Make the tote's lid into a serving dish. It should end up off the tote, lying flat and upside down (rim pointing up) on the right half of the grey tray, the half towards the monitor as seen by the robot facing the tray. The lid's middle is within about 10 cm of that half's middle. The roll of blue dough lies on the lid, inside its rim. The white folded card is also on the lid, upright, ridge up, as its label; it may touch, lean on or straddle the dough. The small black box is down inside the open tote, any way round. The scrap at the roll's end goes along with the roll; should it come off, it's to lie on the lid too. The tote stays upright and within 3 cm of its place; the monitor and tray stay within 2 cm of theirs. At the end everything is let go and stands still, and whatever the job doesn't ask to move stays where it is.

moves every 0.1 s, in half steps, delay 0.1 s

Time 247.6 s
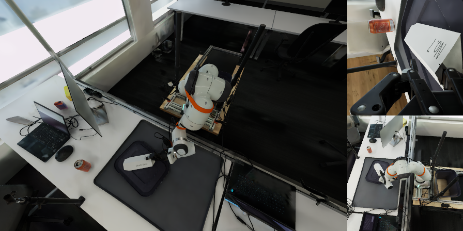C556 R449738317408539490539592503030e535606367

R494528490507496471500
R494530490507496471500
R493530488507496471500
R495530488507496473500
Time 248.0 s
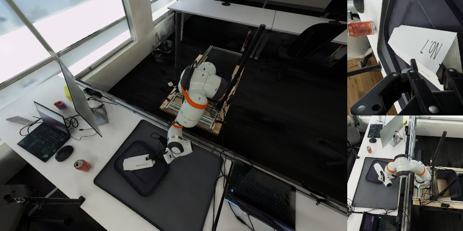C556 R449742317415552490552586504030e531604369

R497528489507494473500
R512514493506496483500
R528500495506496491500
R539472483503494497500
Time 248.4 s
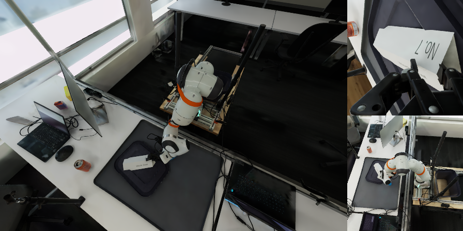C556 R451744316422561490561579506030e528602371

R547452476500494498500
R538414456497494497500
R527382441493496496500
R536380453488506483500
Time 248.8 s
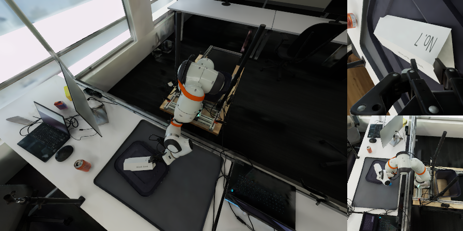C556 R456733308424563486563577503030e529597378

R550392473482516471500
R563428505483526461500
R569458529484530457500
R572478544485534453500
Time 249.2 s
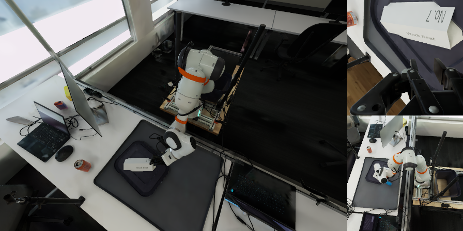C556 R465721306435575488576564486030e529589390

R573488549483536453500
R573490547483536453500
R572490544483536453500
R571492546485536453500
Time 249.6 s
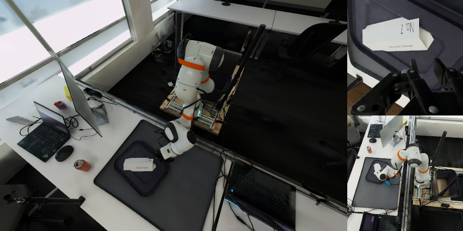C556 R474720311450586491583544466030e529586399

R571494546487536454500
R571500548489536454500
R569504548492538455500
R565512547496538456500
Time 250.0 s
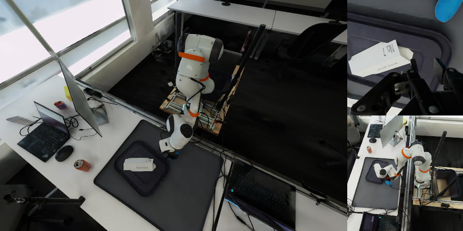C556 R485719318473596493581518444030e529583408

R563520546500538457500
R557524545506534460500
R554528542509530465500
R543524533509524471500
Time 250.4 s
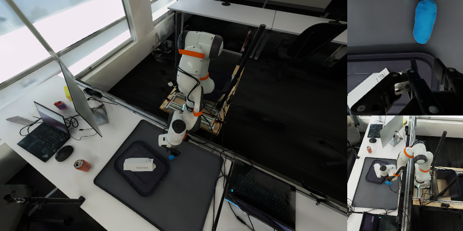C556 R492721323490599496572504431030e529582412

R535520527508518475500
R522514518508512483500
R512508509506506491500
R507506506505502495500
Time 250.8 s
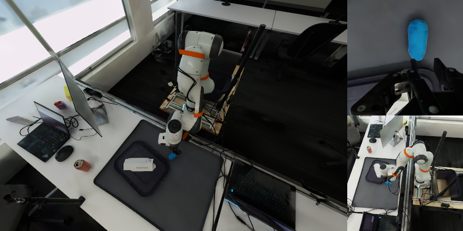C556 R496723326498600498567500425030e530582412

R503504503
R503504503
R503504503
R502504500
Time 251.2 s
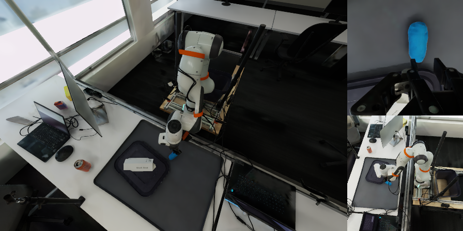C556 R497724327499600499566500425030e530582412

hold
R497502495
R495502495
R495502495
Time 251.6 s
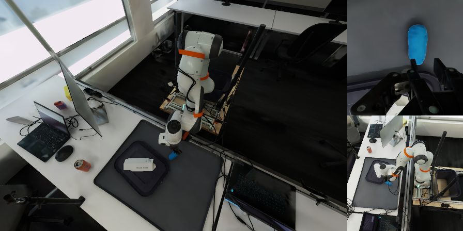C556 R497723327500600500566500425030e529582412

R497504497
R498504500
R498504500
hold
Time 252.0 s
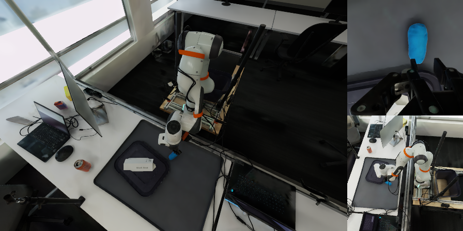C556 R497724327500600500566500425030e529583411

hold
hold
hold
hold
R502522500498500500540
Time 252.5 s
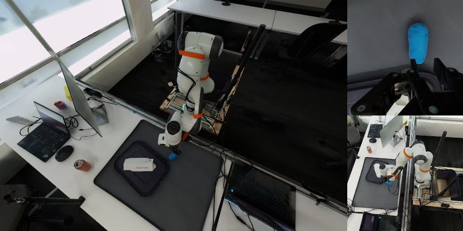C556 R496724327500600500566500425030e529583410

R502546499498500500540
R502570499498498500537
R502588499500498502528
R500596500500498502519
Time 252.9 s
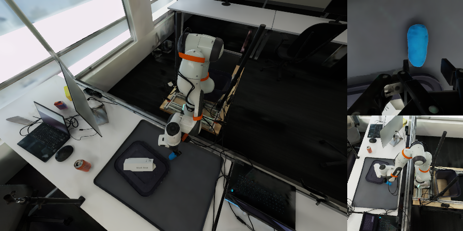C556 R497730327501600500567499425059e529584404

R500594500499498504511
R500590498
R499584498
R497574495
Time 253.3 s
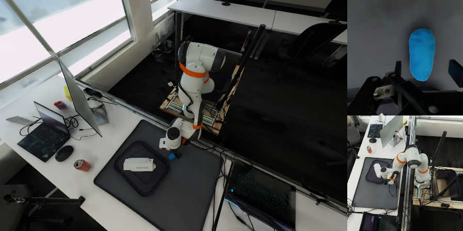C556 R498745327500600501567500426070e530589391

R493566494
R491544494
R493526494
R495510495
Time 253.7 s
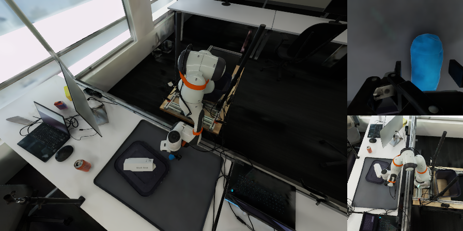C556 R497752327500600502567501426070e529592384

R498502493
R497498495
R497498495
hold
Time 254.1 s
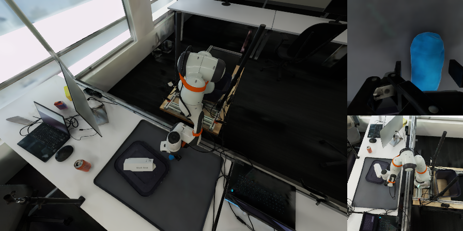C556 R497752327500600501567501426070e529593383

hold
hold
R503500503
R503500505
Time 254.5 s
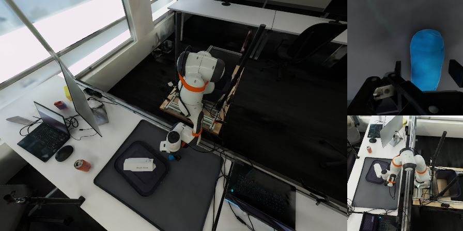C556 R497752326500600500567500426070e529593383

R503500505
R501500504
hold
hold
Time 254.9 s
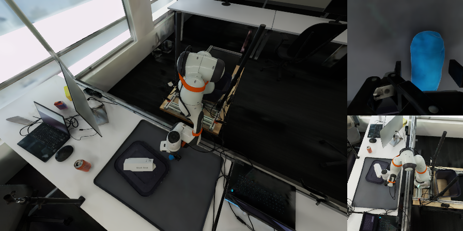C556 R497752327499600500567500426070e529593383

R502498500500500500460
R500498500500500500460
R500498500500500500460
R500498500500500500460
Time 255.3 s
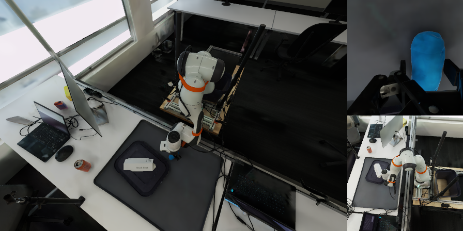C556 R497752327499600500567500426044e529593383

R500498500500500500460
R500498500500502500460
R500500500500502500466
R500500500500502500466
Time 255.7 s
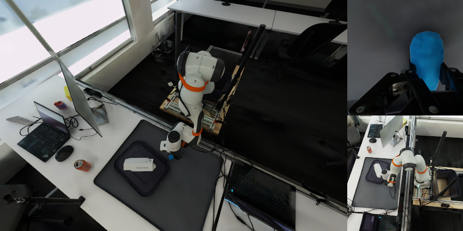C556 R497752327500600500567500426034e529593384

R500500500500502500466
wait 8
R500472500
R500444500
R492410492
R487384486500502498490
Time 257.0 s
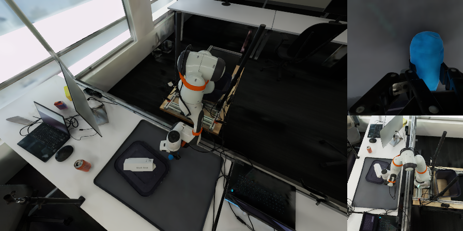C556 R495746325498600500566501425034e529590388

R460388461501508496490
R433404438501512496490
R406438413502516499490
R387468398504518501490
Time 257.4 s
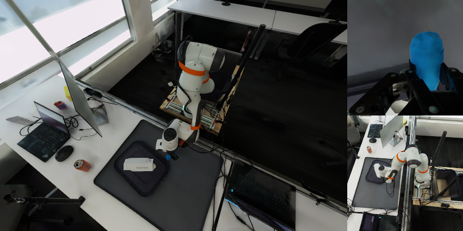C556 R487732317500600497561498421034e528588392

R377492390506520501490
R372510384506520501490
R371518378508520500490
R372520376508520500490
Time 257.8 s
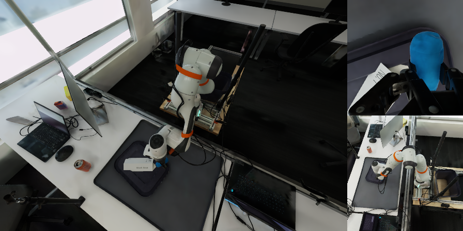C556 R470729302499600497552498414034e524595383

R375522373506520499490
R377526371504520499490
R399556391505516497490
R419586410505512497490
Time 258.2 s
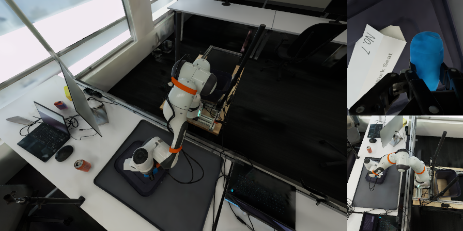C556 R455730289498600498544498410034e520604372

R449602440505508497490
R471604460505504497490
R486586474
R491564477
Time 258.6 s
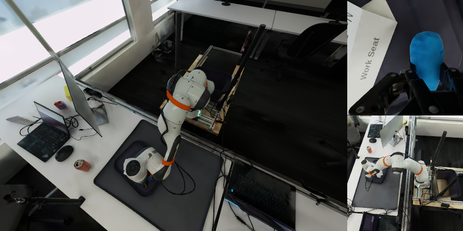C556 R449744284499600500541501409034e515615363

R491536479
R492518482
R491508485
R493504486
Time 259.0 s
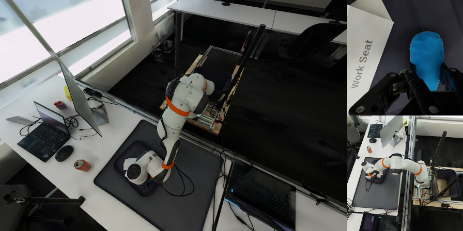C556 R449748282499600501541501409034e514619360

R495504488
R496506493
R497508495
R499506498
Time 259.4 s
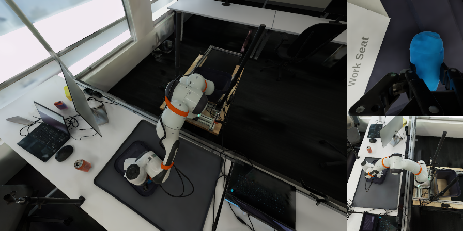C556 R448749281500600499541500409034e513620360

hold
hold
hold
hold
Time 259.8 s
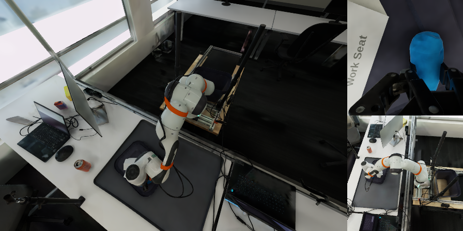C556 R448749281500600499541500409034e512621360

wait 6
R501500504502500500522
R501500504502500500522
R501500504502500500522
R500500502500500500515
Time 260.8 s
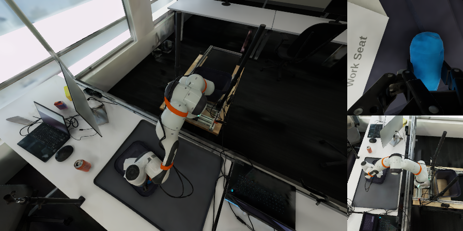C556 R448749281500600500541500409049e512621360

R500500502500500500507
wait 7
R498470501
R498440501
R503396503500498500500
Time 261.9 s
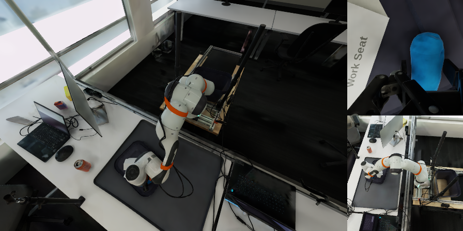C556 R448747280500600500541500409056e513618362

R511360507500496500500
R540340520497486497500
R570336535495476495500
R608350557494460492500
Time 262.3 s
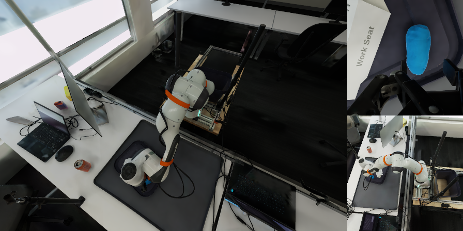C556 R450728279500600499545499411056e515610368

R636362574492448490500
R655372583491438487500
R664376589489434487500
R663378591487432486500
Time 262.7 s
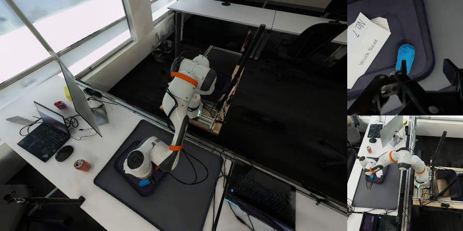C556 R471707287506600496569493428056e523594385

R661378591487432486500
R659378592486430488500
R655380591486430490500
R653384591486432490500
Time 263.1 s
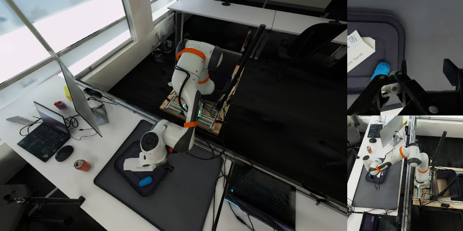C556 R493689297514599494588485454056e529585405

R650386592487434493500
R650390594489436495500
R648394594488436497500
R646398595488438499500
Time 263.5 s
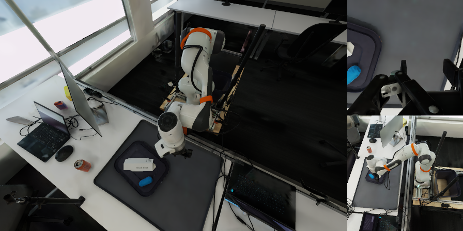C556 R512674307518598496596482480056e534581423

R643400597490440500500
R641404598491442502500
R640406600491442504500
R638410600490444506500
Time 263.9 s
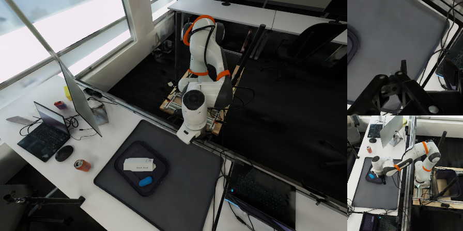C556 R534658320518598498598482508056e536583440

R636414601492444508500
R635416603493446511500
R633418604493448511500
R631420604495448513500
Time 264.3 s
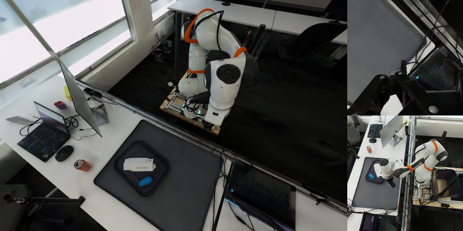C556 R558643337511599501593489535056e537587455

R630418602494450515500
R632418602496450516500
R632418600496452517500
R634420601498454518500
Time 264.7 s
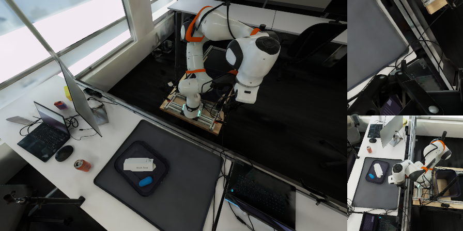C556 R575633352502600500584498554056e536589461

R636420601498456518500
R638420602500456518500
R638418600500456518500
R640420600500456518500
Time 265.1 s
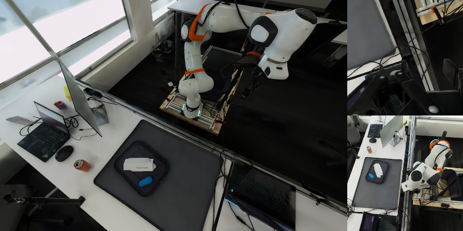C556 R597621371490599496568510572056e537590462

R640422600502456519500
R639426606500456518500
R636428609500456518500
R632432617498454516500
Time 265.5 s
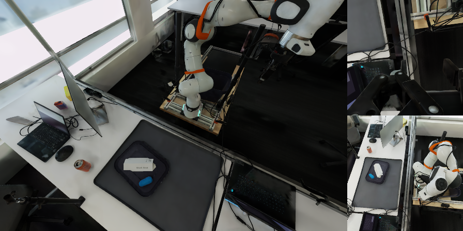C556 R616611389480597490550519584056e540588457

R630436624497452514500
R622444633495452511500
R616452641493452511500
R603466653490450506500
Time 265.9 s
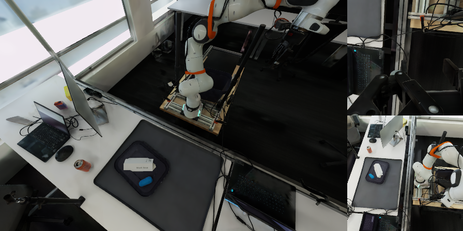C556 R630605407476595479531528591056e545586452

R593476661489448503500
R580500663491446502500
R571522664491444502500
R564558651494444507500
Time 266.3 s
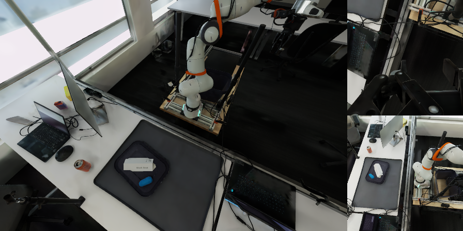C556 R643606436480591463503538593056e550586452

R565586639496442509500
R562616618499442512500
R560638601502440517500
R554658581505440522500
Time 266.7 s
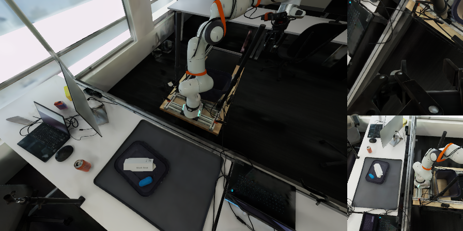C556 R649620454485589457480540589056e551588455

R551668570506440526500
R545676558507442529500
R542680556509444529500
R537684552514448528500
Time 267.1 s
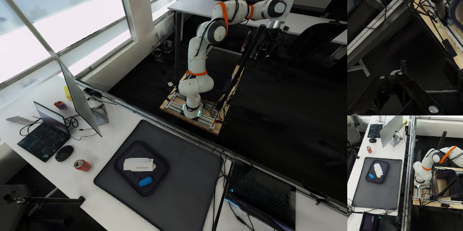C556 R655648465485587454448533579056e553590460

R533686549514450528500
R526686544518454527500
R522686538520458528500
R511682531525462525500
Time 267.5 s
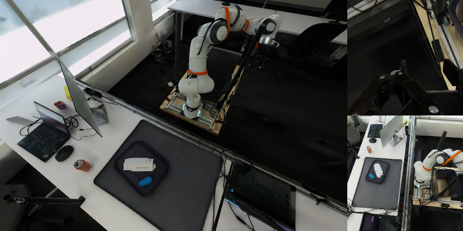C556 R657672470483588455431522569056e557594465

R504678528527468523500
R493672521532472522500
R485668519536476521500
R483652512537482517500
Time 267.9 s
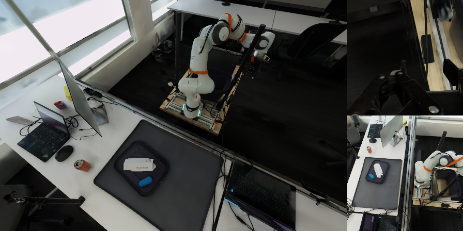C556 R655698473476590463421505561056e561598470

R479636509537486515500
R484606508532490512500
R487584511529492509500
R497550514522494503500
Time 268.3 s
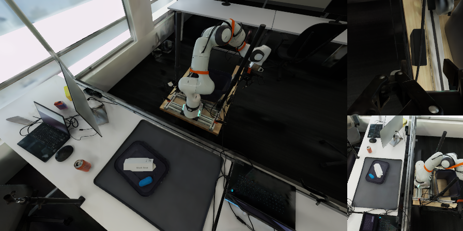C556 R651716471469591473419490558056e565601471

R504528515516494500500
R510512517513496497500
R512506519511496497500
R512506517511496497500
